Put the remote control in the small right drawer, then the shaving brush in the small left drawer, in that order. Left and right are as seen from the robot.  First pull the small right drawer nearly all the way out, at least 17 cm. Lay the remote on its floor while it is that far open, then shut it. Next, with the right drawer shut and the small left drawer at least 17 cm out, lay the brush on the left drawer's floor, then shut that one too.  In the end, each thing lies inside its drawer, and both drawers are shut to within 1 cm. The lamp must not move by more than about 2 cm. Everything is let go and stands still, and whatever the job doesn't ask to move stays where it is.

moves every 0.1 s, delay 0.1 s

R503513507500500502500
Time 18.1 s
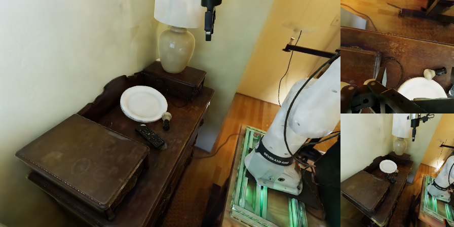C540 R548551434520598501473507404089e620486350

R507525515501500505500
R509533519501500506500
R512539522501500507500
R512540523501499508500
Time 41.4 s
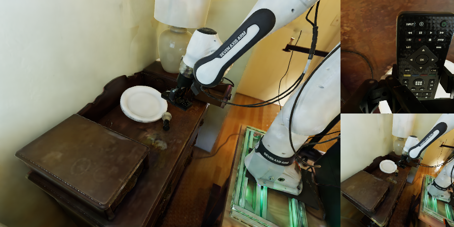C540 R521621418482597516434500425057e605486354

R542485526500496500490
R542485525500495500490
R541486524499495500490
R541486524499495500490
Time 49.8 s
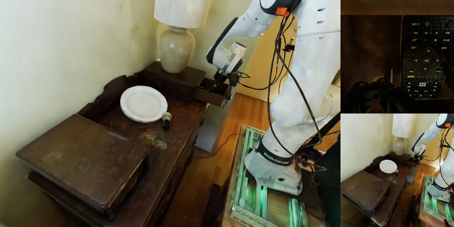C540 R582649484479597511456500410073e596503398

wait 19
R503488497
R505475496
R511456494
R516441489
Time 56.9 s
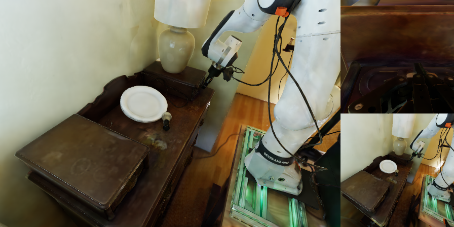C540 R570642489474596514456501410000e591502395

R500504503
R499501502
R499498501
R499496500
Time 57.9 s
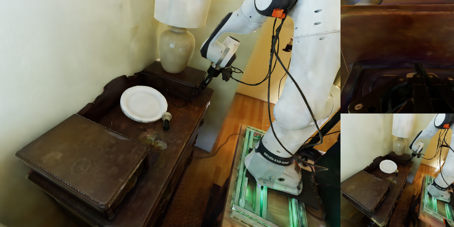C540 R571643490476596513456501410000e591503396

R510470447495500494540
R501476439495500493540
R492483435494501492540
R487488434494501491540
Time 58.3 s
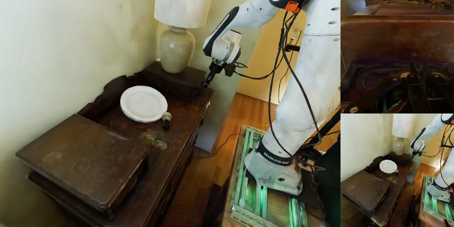C540 R572635482483598510456502410018e594497387

R486491436494501491540
R486492438494501492540
R487492440495501493540
R488492443495501494537
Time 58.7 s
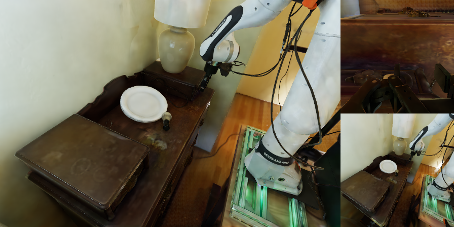C540 R564632467493600505456502410057e595492379

R487493443495501495527
R486493444496500496517
R485494445496500497507
R482496444497500498500
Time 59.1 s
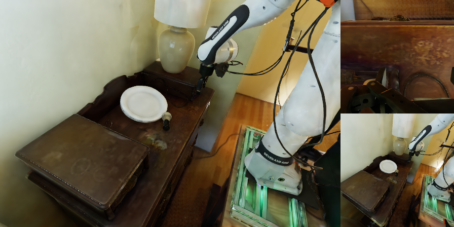C540 R557630455500600503456502410089e598490373

R481497444497500498500
R481498445497500499500
R480499446
R480500447
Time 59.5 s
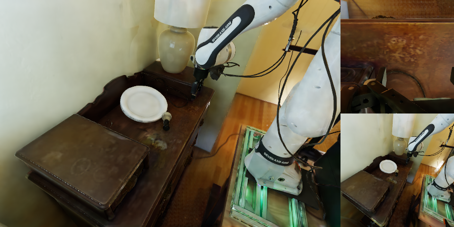C540 R549629443502600501456502410089e599488368

R481500449
R481500449
R481500449
R482500450
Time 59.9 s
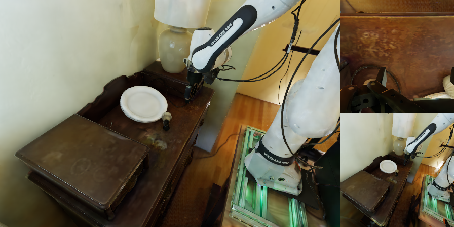C540 R539629431502600501456501410089e600488365

R483501449
R484501449499500501500
R486501450
R487501450
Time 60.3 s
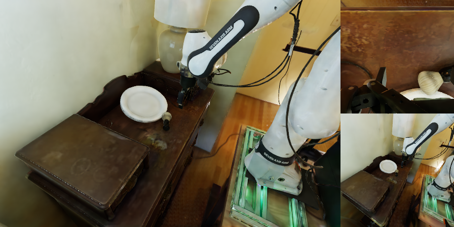C540 R530629419501600500456501410089e599487362

R487501450500500502500
R488501450
R489502449501500503500
R491502448501500504500
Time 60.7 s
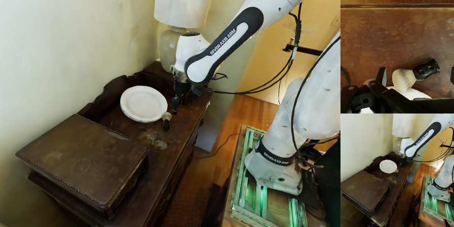C540 R523629406501600501456501410089e599487359

R492502449501500504500
R495501449501500504500
R497501449501500504500
R499501450501500504500
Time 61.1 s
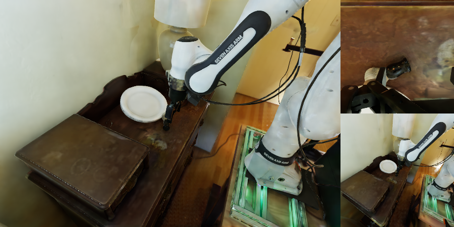C540 R516629392497600502456501410089e600487356

R502501449501500505500
R504501449502500505500
R506501450502501505500
R506501450502501505500
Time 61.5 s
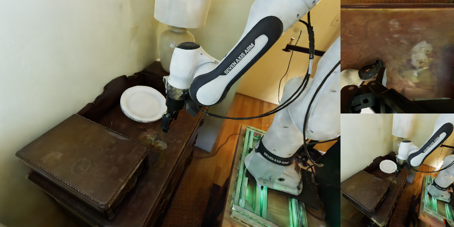C540 R512629377493600504456501410089e601486353

R505502450502500506500
R505502452502500506500
R504503453503500505500
R503504454503500505500
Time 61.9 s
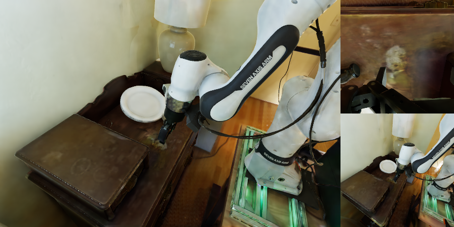C540 R509629362488599506456500410089e602486350

R502504455502500505500
R499505456502500505500
R497507457502501505500
R495509459502501505500
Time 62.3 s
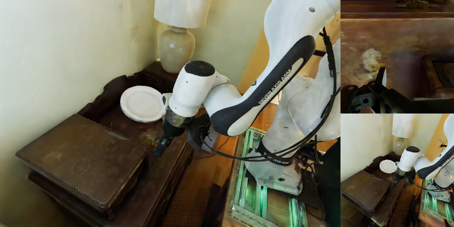C540 R506628348482598510456501410089e601486347

R491511460502501504500
R488512460501501504500
R486513460500501504500
R484514460500500504500
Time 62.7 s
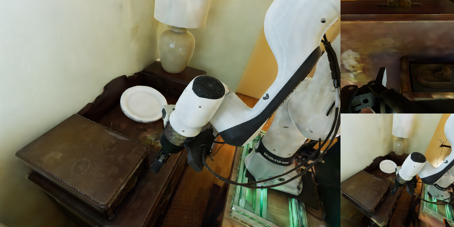C540 R503629334475596514456501410089e597487346

R483516460501500503500
R480521465502501504500
R477525470503501505500
R484523479502501503500
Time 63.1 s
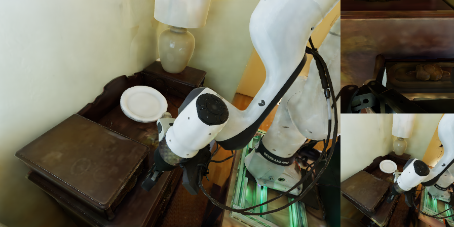C540 R496631323468593515456499410089e589489348

R484527488502501502500
R485527495503501502500
R486527500504500502500
R489526502
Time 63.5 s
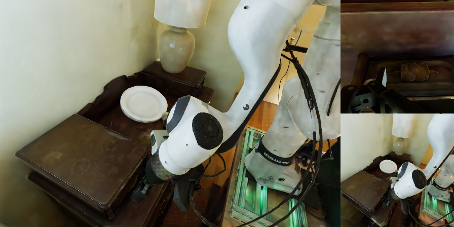C540 R489635318463591517456498410089e578493350

R493524504
R495521505
R498518505
R499517505
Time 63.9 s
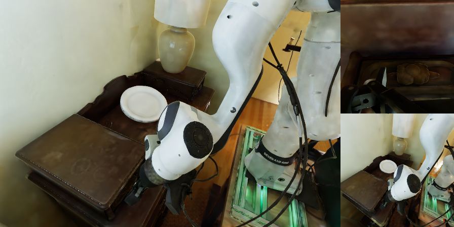C540 R485640318462591518455498410089e571496352

R502514504
R503514504
R503514505
R503514505
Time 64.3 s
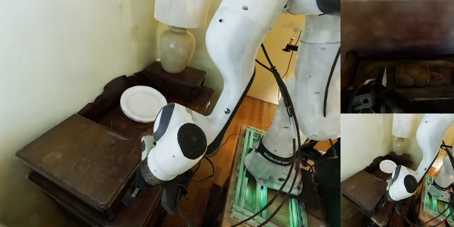C540 R483642319462591517455498411089e569498353

R505513505
R507511504
R508510503
R509508503
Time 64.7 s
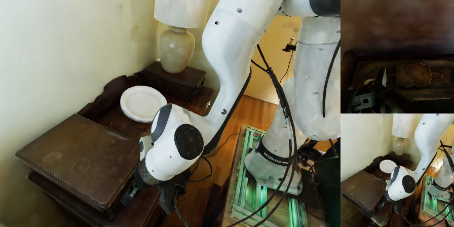C540 R482643319462591517455498411089e567499353

R509508503
R508507503
R507505503
R506503502
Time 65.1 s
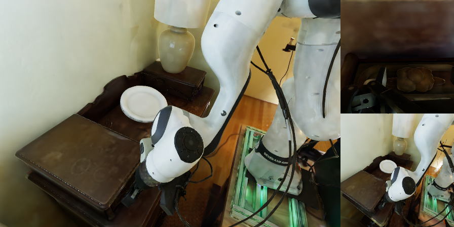C540 R483645320462591519456500410089e567500352

R504500502
R503499502
R501498501
R501498501
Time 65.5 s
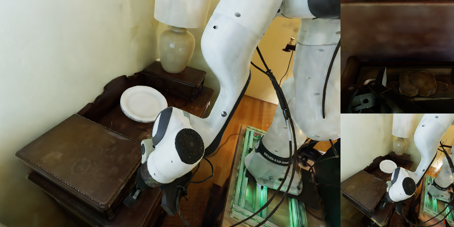C540 R484646320463591519456501410089e566500352

R500498501
R500498501
R500498501
R500498501
R500498501
R500498501
R500498500
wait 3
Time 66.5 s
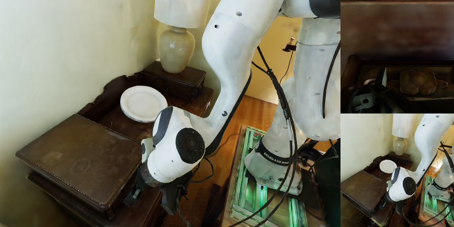C540 R484645320463591519456501410089e567499352

hold
hold
R497500501499501500477
R494500503499501501477
R494500503499501501460
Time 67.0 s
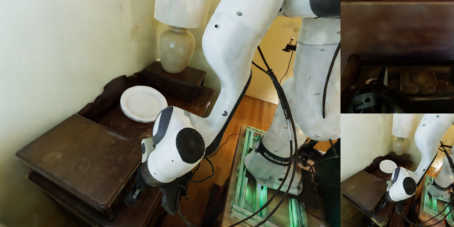C540 R484645320463591519456501410081e567499352

R494500502499500500460
R495500500499500500460
R495500501500500500460
R496501503501500500460
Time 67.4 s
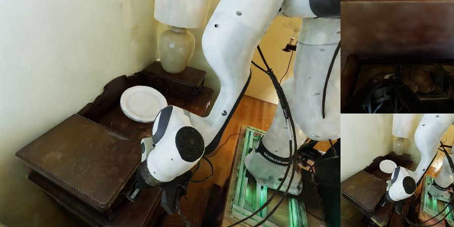C540 R483645320462591518456500410050e567499352

R496501503501500500460
R496501503501500500460
R496501503
R496501503
R496501503
R496501503
R507501498
R518501492
R532501486
R545501479
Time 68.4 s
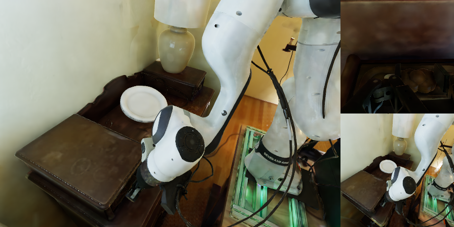C540 R484645320462591518456500410050e567499352

R554501475
R560501472
R561501471
R560501472
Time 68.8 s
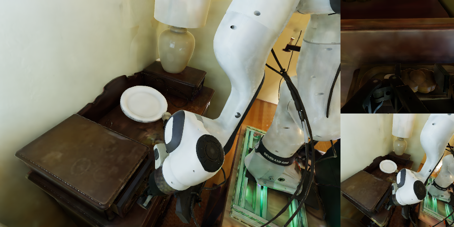C540 R494645315462591519456500410050e571496349

R559501472
R558501472
R557501473
R544501479
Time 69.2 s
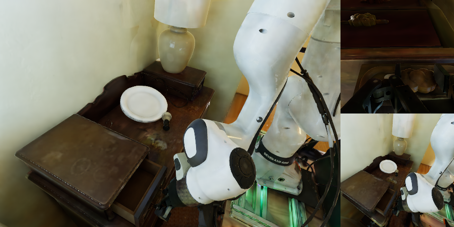C540 R507645308462590519455500410050e577494345

R542501480
R538501481
R537501482
R534501483
